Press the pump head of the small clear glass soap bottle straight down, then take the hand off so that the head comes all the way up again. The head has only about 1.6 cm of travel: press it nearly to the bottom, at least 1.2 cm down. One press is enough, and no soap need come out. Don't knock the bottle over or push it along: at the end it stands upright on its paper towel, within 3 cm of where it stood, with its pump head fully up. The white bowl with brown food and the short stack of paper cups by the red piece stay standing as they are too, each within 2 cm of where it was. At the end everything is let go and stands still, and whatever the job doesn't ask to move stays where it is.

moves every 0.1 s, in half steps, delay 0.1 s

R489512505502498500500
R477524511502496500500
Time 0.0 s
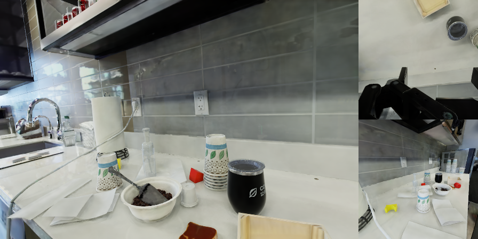C506 R533450324528596504437515577083e409421274

R451550527506492499500
R429570542510490497500
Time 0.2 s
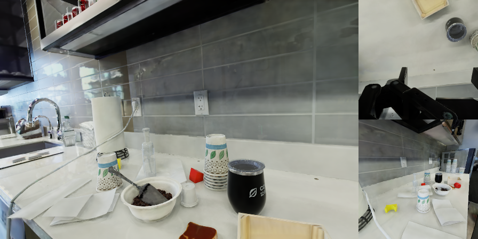C506 R532452325527596504437515576083e409421274

R400592565515486494484
R378606583519484494484
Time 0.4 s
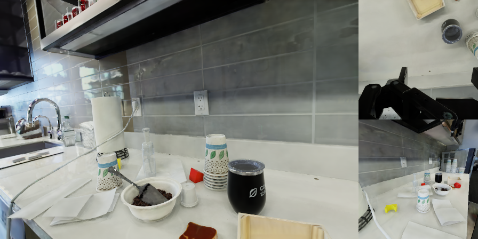C506 R528457328527596506434514574082e406422272

R366612598521484494472
R364614606521484494481
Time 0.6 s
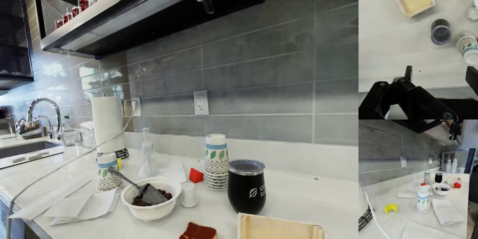C506 R521464335527596511431512571068e401423268

R369610612521484492473
R375606615521484492482
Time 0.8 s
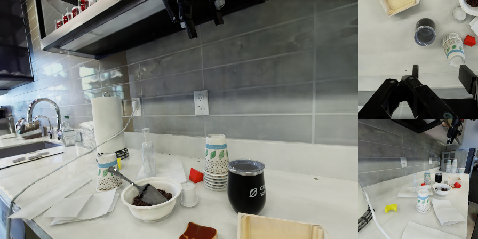C506 R511473344527595516428509568054e396425264

R382600620521486494470
R386596622521486496476
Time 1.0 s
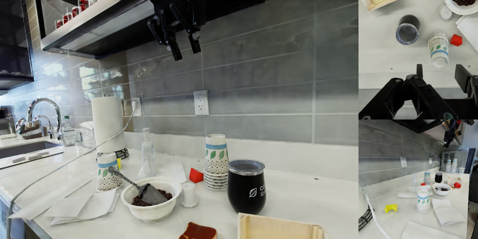C506 R502481354528594521424508565041e393427261

R393590627519488496470
R399586632517488496478
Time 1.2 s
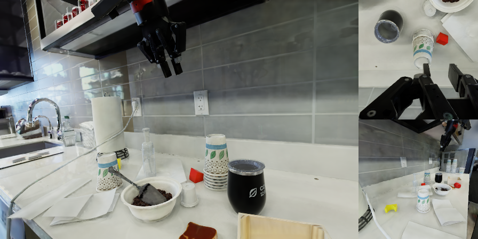C506 R493488364528592527422506562024e393428260

R406582639517490496480
R411582647514490498488
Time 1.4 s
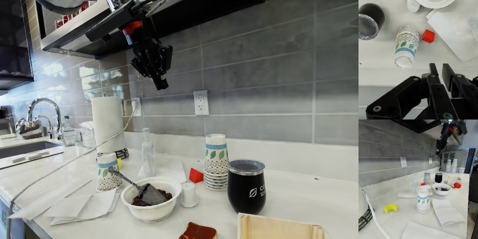C506 R485494374528591531419504559007e394427260

R419580654514490500495
R424580661512490499500
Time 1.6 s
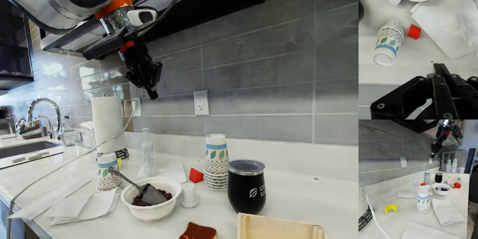C506 R478500385528589535417504556000e396425264

R437570652510492501500
R448560643510494503500
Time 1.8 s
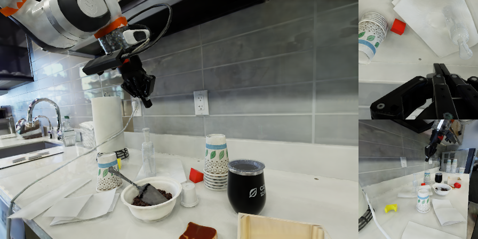C506 R473505394528588538416503554000e399424268

R468542623508496503500
R482528607
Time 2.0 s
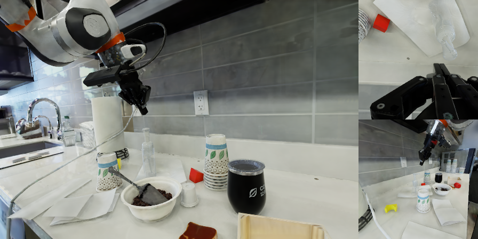C506 R466512406526587541415501552000e403421277

R497516580
R505508561
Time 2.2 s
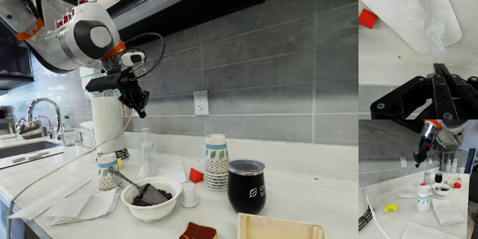C506 R464514411525587542414500551000e406421282

R510500539
R511496525
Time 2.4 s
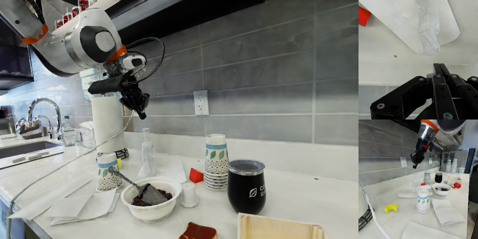C506 R463516416524587542414499551000e408420286

R510492517
R511492511
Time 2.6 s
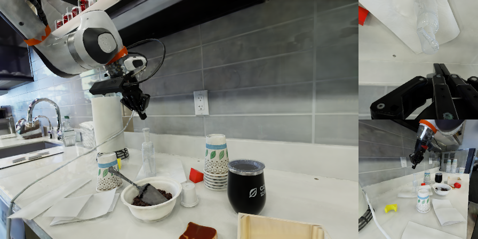C506 R463516417524587542414499551000e409420288

R509492509
R509492509
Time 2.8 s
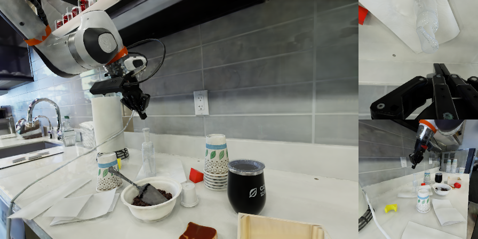C506 R463516418524587542414499551000e409420288

R509494507
R505498507
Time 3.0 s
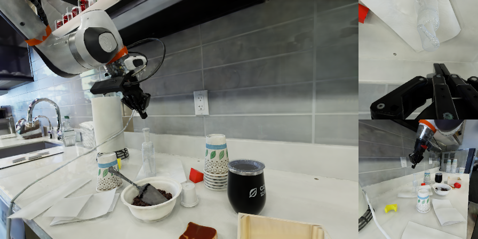C506 R464515418525587542414500552000e409420288

R504500504
hold
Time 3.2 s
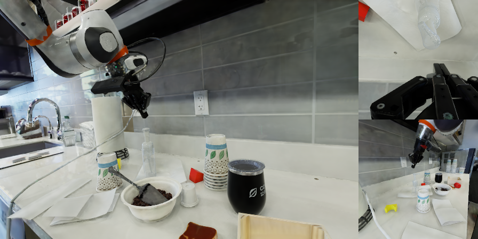C506 R464515419526587543414500552000e409420289

hold
hold
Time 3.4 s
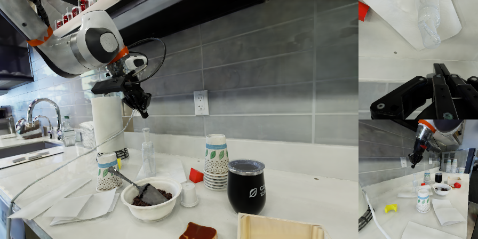C506 R464515419526587543414500552000e410420289

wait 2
R501504494
R501510490
R502516484
R504524480
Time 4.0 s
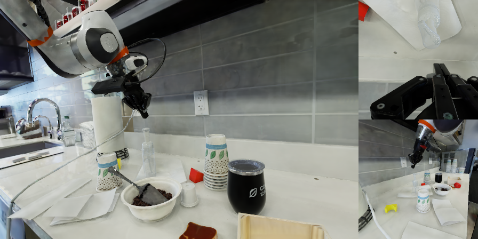C506 R464515419526587543414500552000e410420289

R502530480
R502534484
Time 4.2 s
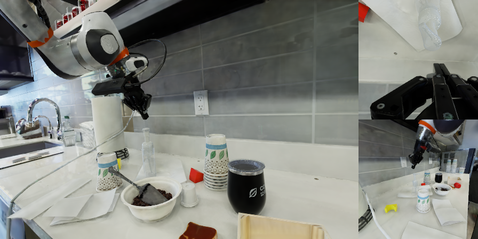C506 R465516418525587543415500552000e410420289

R502536486
R501536488
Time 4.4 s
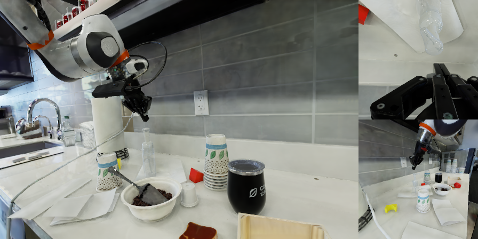C506 R465518418525587543414500552000e410420290

R499534490
R499530490
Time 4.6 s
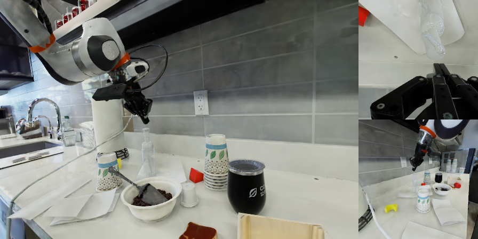C506 R465520418525587543414500552000e411420291

R499528490
R499526490
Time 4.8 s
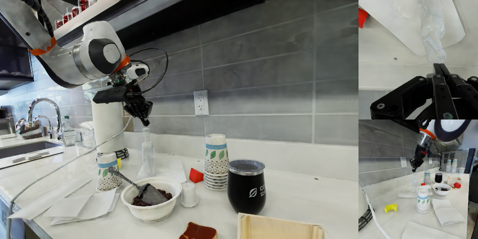C506 R465523418525587543414500552000e412420292

R499526490
R497526490
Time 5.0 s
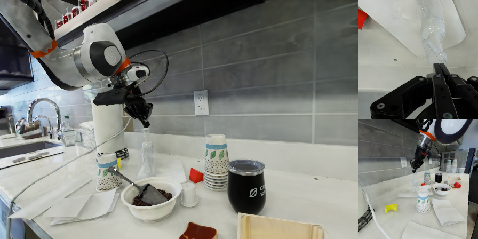C506 R465524418525587543414500552000e412420293

R497528488
R496532485
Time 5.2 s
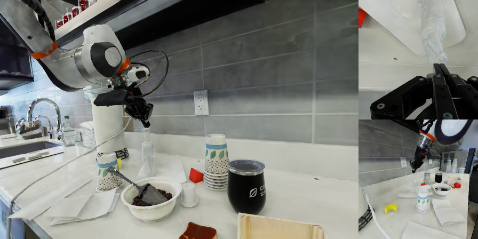C506 R465524418526586544414500552000e413420293

R496530483
R494528483
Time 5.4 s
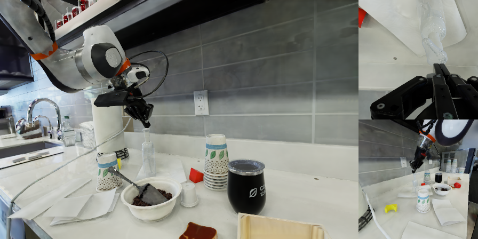C506 R466524419526586544414500552000e413420293

R494526483
R494526483
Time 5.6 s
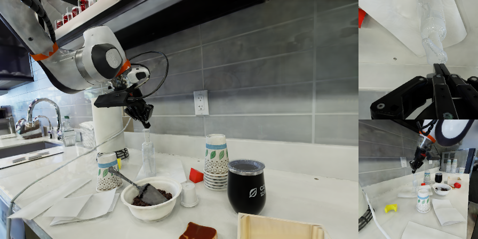C506 R466525419526586544414500552000e413421294

R494524483
R496522483
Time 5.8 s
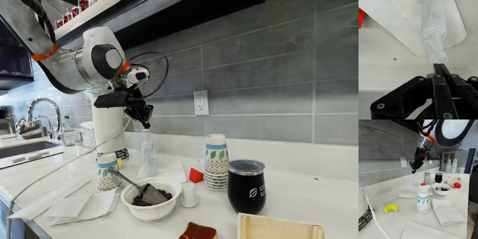C506 R465526418526586544414500552000e413421294

R498516486
R499510490
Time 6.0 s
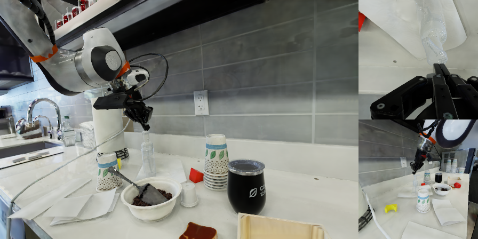C506 R465527418526586544414499552000e413421294

R501504494
hold
